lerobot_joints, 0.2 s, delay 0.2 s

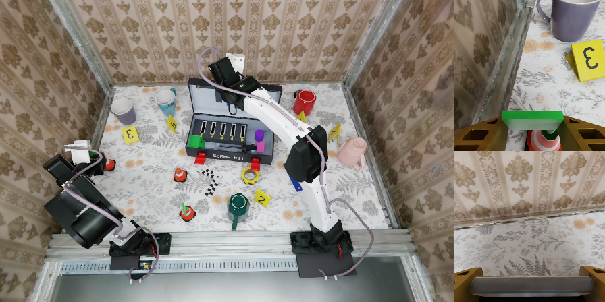R joints 36 126 126 -41 38 29, 512 -23 253, 84 -11 -53, -13 -99 0, 70. L joints 45 79 28 15 33 23, 296 498 99, 86 13 -50, 15 -99 -1, 35. Camera -159 8 901, 51 0 -86, -1 -100 -1
{"right_j1.pos": 36.4, "right_j2.pos": 126.2, "right_j3.pos": 126.2, "right_j4.pos": -41.5, "right_j5.pos": 37.9, "right_j6.pos": 28.9, "right_grip.pos": 75, "left_j1.pos": 45.1, "left_j2.pos": 79.1, "left_j3.pos": 28.3, "left_j4.pos": 14.7, "left_j5.pos": 33.5, "left_j6.pos": 23.0, "left_grip.pos": 38}

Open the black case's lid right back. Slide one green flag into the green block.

{"right_j1.pos": 34.6, "right_j2.pos": 128.8, "right_j3.pos": 128.9, "right_j4.pos": -36.2, "right_j5.pos": 37.0, "right_j6.pos": 25.6, "right_grip.pos": 72, "left_j1.pos": 45.1, "left_j2.pos": 79.1, "left_j3.pos": 28.3, "left_j4.pos": 14.7, "left_j5.pos": 33.5, "left_j6.pos": 23.0, "left_grip.pos": 28}
